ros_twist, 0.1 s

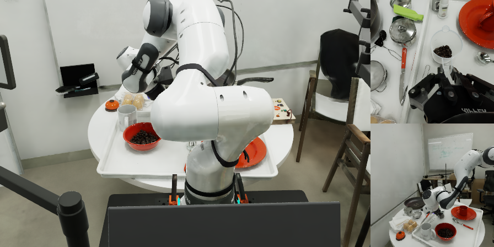R 659 79 78, 5 -57 -82, -100 -8 0, 23. Camera -620 81 833, 85 -3 -53, -4 -100 0

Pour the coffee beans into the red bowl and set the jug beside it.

twist: {linear: {x: 0.007, y: 0.003, z: 0.085}, angular: {x: 0.00, y: 0.00, z: 0.00}}
gripper: {position: 0.000}
